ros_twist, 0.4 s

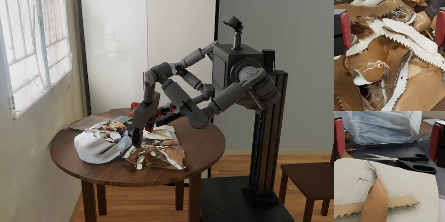R 450 -193 100, 86 48 -17, 49 -87 0, 106. L 518 116 128, 8 -50 -86, -60 -72 36, 106. Camera 561 1777 880, -10 -93 -34, -99 10 0

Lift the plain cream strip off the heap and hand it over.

right_twist: {linear: {x: 0.000, y: 0.000, z: 0.000}, angular: {x: 0.00, y: 0.00, z: 0.00}}
right_gripper: {position: 0.106}
left_twist: {linear: {x: -0.002, y: -0.007, z: -0.031}, angular: {x: 0.00, y: 0.00, z: 0.00}}
left_gripper: {position: 0.106}
